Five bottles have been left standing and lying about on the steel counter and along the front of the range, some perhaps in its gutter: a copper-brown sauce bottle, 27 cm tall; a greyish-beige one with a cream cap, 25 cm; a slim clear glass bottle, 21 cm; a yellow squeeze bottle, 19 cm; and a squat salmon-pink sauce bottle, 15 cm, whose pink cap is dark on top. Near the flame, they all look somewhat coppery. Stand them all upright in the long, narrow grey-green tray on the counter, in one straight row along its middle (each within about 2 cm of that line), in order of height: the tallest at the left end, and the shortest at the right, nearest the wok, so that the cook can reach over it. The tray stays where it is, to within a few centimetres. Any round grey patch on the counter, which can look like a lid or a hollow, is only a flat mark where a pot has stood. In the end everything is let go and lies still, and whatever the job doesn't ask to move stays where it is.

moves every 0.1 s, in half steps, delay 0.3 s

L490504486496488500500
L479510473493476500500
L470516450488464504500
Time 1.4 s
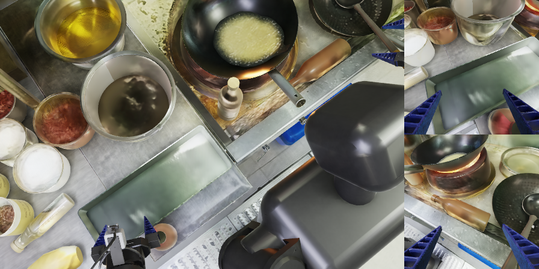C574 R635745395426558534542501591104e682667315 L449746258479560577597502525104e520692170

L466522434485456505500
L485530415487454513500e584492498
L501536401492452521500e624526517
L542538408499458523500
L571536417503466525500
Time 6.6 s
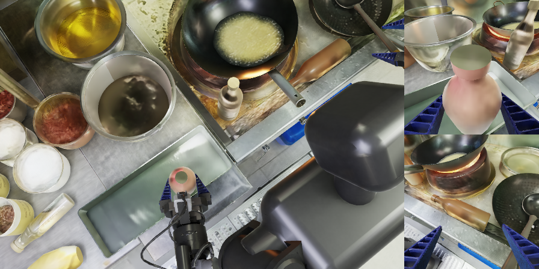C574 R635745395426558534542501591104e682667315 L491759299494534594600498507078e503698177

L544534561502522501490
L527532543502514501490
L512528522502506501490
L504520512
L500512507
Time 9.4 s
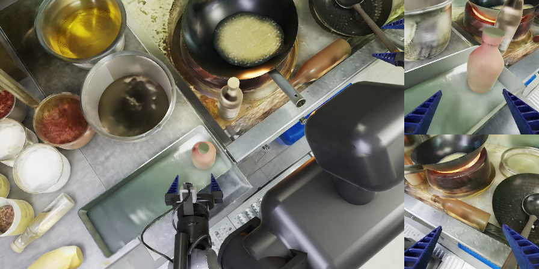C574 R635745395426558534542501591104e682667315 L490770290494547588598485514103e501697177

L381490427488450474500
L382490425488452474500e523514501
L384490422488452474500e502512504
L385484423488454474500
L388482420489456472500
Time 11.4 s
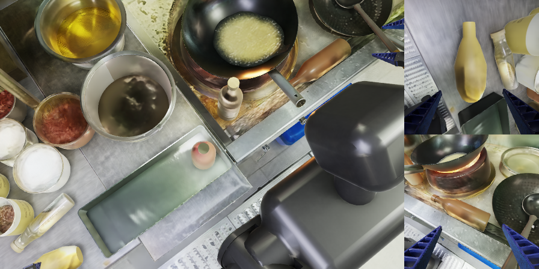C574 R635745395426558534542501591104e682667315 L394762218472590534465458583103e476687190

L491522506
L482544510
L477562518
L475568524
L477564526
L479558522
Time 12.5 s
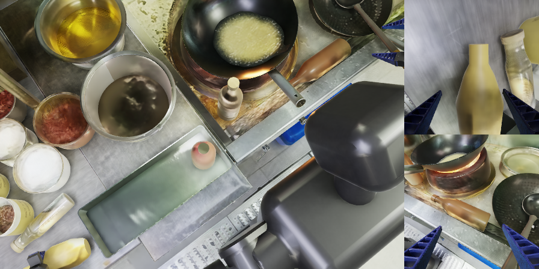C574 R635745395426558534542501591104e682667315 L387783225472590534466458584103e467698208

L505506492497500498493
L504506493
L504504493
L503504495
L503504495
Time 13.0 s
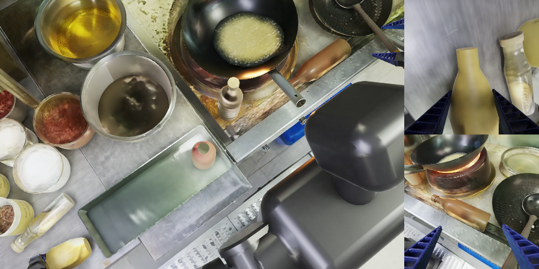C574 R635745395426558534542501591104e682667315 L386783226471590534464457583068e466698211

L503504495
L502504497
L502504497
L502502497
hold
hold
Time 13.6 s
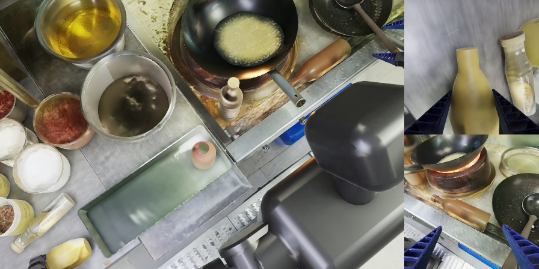C574 R635745395426558534542501591104e682667315 L387783226471590533464458583067e466698211

hold
L501502498500500500534
L501502498500500500534
L500498504502500501522
L497496505502500501505
L495496504
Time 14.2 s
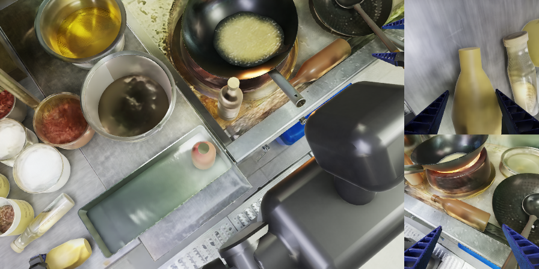C574 R635745395426558534542501591104e682667315 L387784225472590532464459584096e466698211

L498496503
L499498502
L511498509502500494500
L523500517503500488500
L537500521502500482500
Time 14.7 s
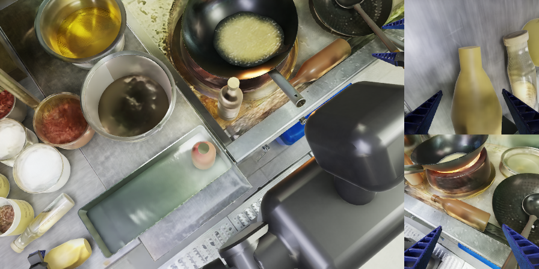C574 R635745395426558534542501591104e682667315 L387783226472590533464458583101e466698211

L542500524502498478500
L537500521502500482500
L526500519503500488500
L515500507502502494463
L505500503499500497463
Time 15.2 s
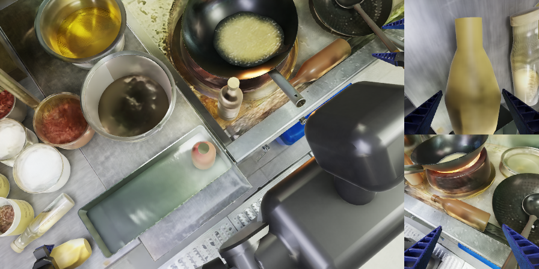C574 R635745395426558534542501591104e682667315 L396783231486592535457462582101e466698212

L502502501499498497476
L502500501500500500485
L502500501500500500487
L502500501500502500487e499500502
L500500500500500500488
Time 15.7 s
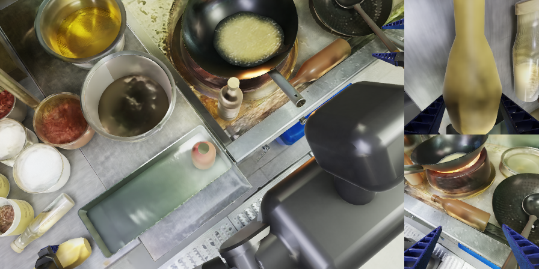C574 R635745395426558534542501591104e682667315 L397783232488593535456463582078e465698213

hold
hold
hold
hold
L497476501501502503490
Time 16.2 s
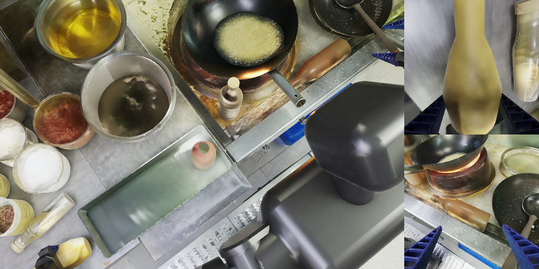C574 R635745395426558534542501591104e682667315 L397783232488593536456463582077e466697211

L494454501501506506490
L488418519504516519490
L492400540508522529490
L518408568507532538490
L538422590507536545490
L567450599509538546490
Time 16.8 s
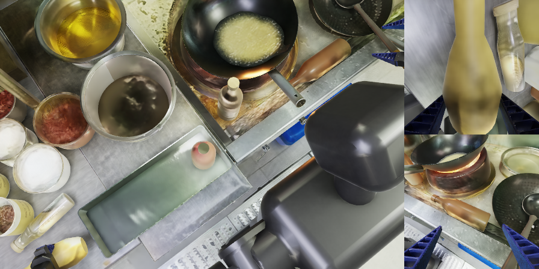C574 R635745395426558534542501591104e682667315 L396768237479589541471455584077e474694198

L577470598512536548490
L592492591512536548490
L594496588513536551490
L604502582514534549490
L608506580515532547490
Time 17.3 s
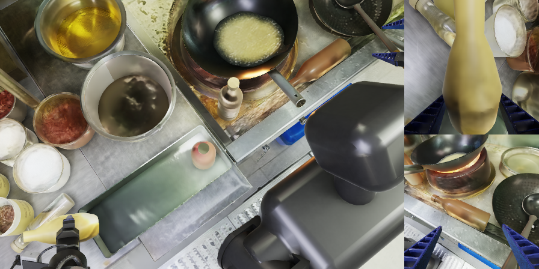C574 R635745395426558534542501591104e682667315 L411760258460574555515446583077e490695182

L614504579513532546490
L615500577512532548490
L617496574514530549490
L619498570513530546490
L622498565514530545490
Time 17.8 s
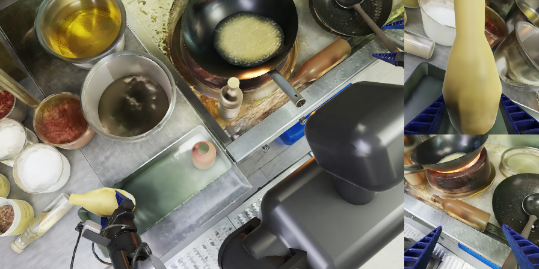C574 R635745395426558534542501591104e682667315 L438762277452547574562458566077e511706177

L621498562514530545490
L614506551514530542490
L607506548515530540490
L580514534511524531490
L556520524509516523490
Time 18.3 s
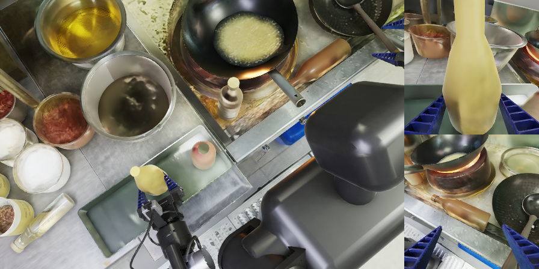C574 R635745395426558534542501591104e682667315 L468762293461518590590485542077e518711178

L525522513506508513490
L507522507
L498514503
L498510503
L498504503
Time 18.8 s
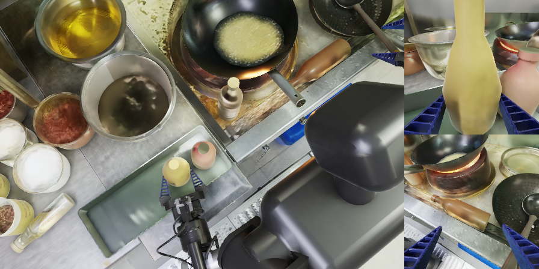C574 R635745395426558534542501591104e682667315 L481768297471508595596499529077e514716182

L500502504
hold
hold
hold
hold
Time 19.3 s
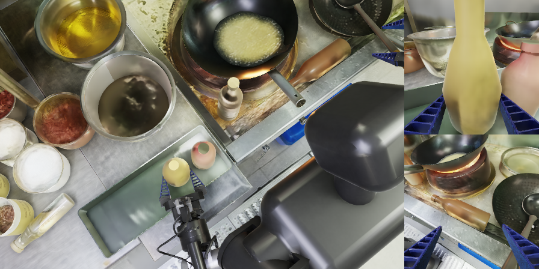C574 R635745395426558534542501591104e682667315 L481770298471506595596499530077e514718184

L502500501500500500519
L500500500500500500519
L500500500500500500513
hold
hold
hold
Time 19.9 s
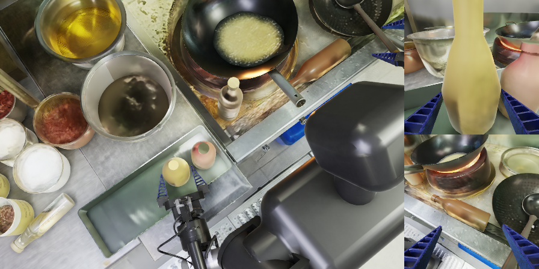C574 R635745395426558534542501591104e682667315 L481770298471506595596499530095e514717183

L508496472
L516494444
L520496427
L519492425497498498500
L481498417490488496476
L446498414484480495476
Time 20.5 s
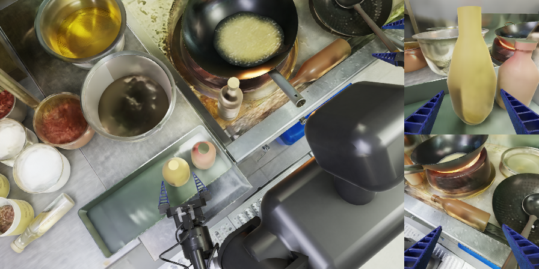C574 R635745395426558534542501591104e682667315 L483768287470506595595499530095e515711179

L404498439483470489486
L378502468483464482500
L374484513494460472500
L382474541502458466500
L431470539507476481500
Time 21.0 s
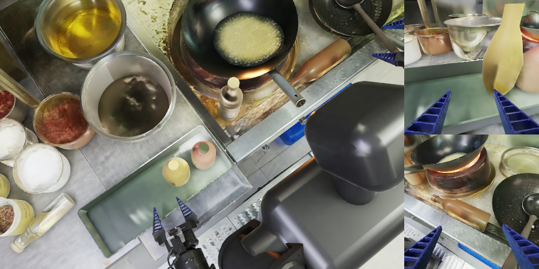C574 R635745395426558534542501591104e682667315 L466770272453522585587495549071e521705175

L428470516511478479500
L405482504512468463500
L384468493516460460500
L381472479514456459500
L383474471510454461500
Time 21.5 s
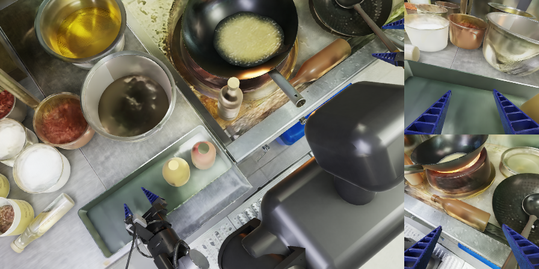C574 R635745395426558534542501591104e682667315 L443767278439536571564470570071e531721187

L388474475509454463500e408536560
L394480473506454464500e389516546
L398486471501456465500
L411502477503456462500
L417514481502456459500
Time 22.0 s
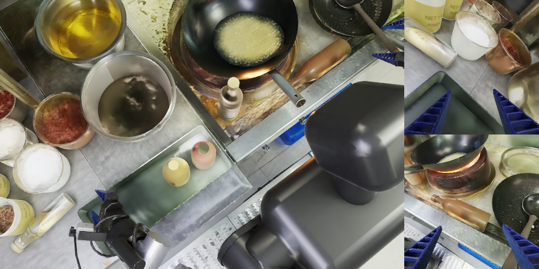C574 R635745395426558534542501591104e682667315 L413764270432558544509447584071e517736211

L426524479502458456500
L429524477500460455500
L436514467499460457500
L437502461500460460500
L452496463500468467500
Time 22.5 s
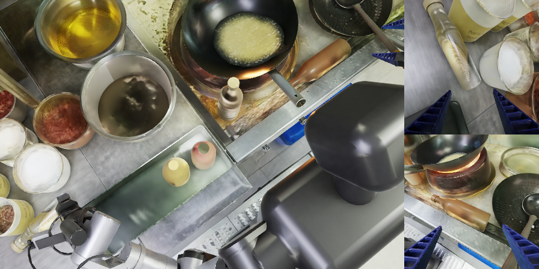C574 R635745395426558534542501591104e682667315 L393769263447582520457454578071e488730226

L467496470501476472500
L485500483502486485500
L496500495500496496500
hold
hold
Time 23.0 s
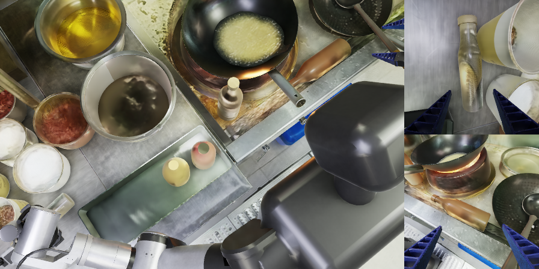C574 R635745395426558534542501591104e682667315 L384768256463592510433466566071e471717233

hold
L492528502500498500500
L481556504
L477574507
L474576507
L478560505
L486546503
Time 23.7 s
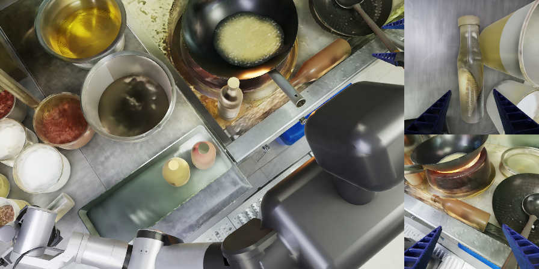C574 R635745395426558534542501591104e682667315 L380779257463592510433466565071e469712237

L493522500501498498464
L500506500501498498464
L497498498500500500477
L497498498500500500482
L497498498500500500482
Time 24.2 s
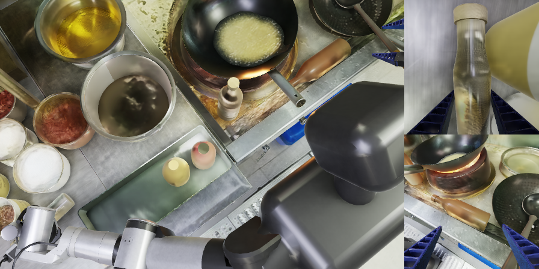C574 R635745395426558534542501591104e682667315 L378787258464593510432466565054e465707240

L498496499499500502482
Le502506497
hold
L497498498
hold
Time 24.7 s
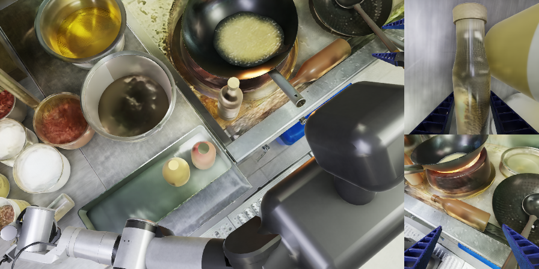C574 R635745395426558534542501591104e682667315 L378787258464593510432467565054e465706240

hold
hold
hold
hold
hold
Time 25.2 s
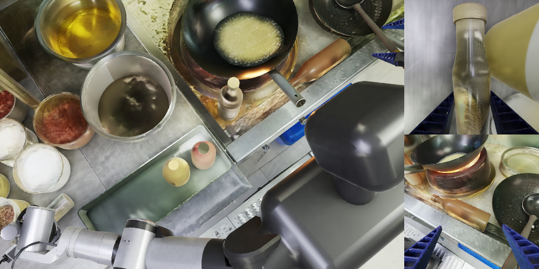C574 R635745395426558534542501591104e682667315 L377787258463593510432466565054e465707240

L504478498502498501490
L505454496502498504490
L507424493500500514490
L506442494500502514490
L511430493500502519490
L533420497499508532490
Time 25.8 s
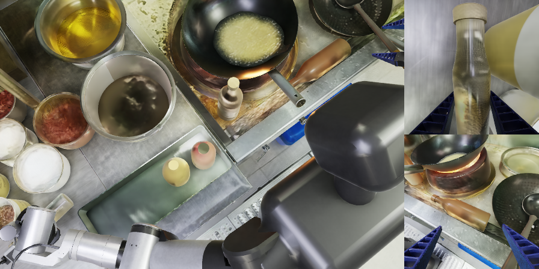C574 R635745395426558534542501591104e682667315 L379778257461591510432464564054e470714236

L546412503495516549490
L562436511493524552490
L564444522493528552490
L570458528492532550490
L571462530492534550490
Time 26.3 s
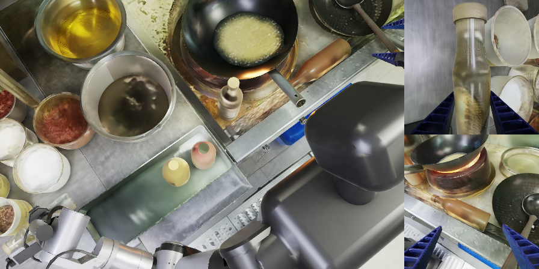C574 R635745395426558534542501591104e682667315 L390760258432572515458446573054e491730223

L575472528493536548490
L578476530493536545490e611492421
L584484527494536543490e603474419
L590490530491538544490
L593502528492536542490
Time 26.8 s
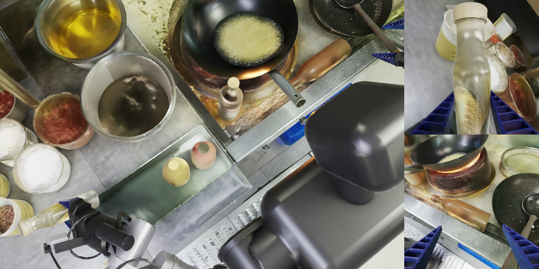C574 R635745395426558534542501591104e682667315 L406751266416542534504443582054e518737210

L597504530494536543490
L601516528494536543490
L602520529494536543490
L604524530494538543490
L605526528494538543490
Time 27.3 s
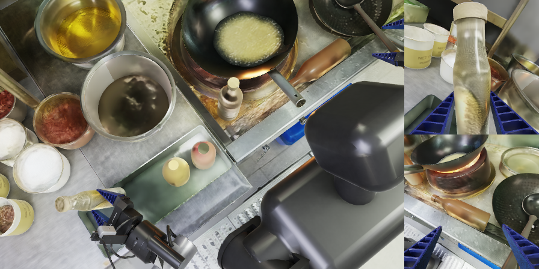C574 R635745395426558534542501591104e682667315 L432749276423507564557463573054e537728194

L598530524494534539490
L592530520495532537490
L569532515498526529490e465506499
L547536511501520522490e459512505
L522534507501510510490
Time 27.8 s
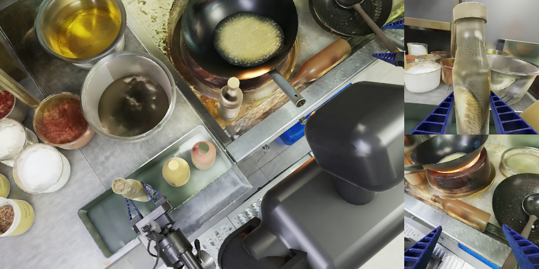C574 R635745395426558534542501591104e682667315 L456754283446486583584491553054e537725190

L505532503
L500522500
L502518501
L500512500
L500508500
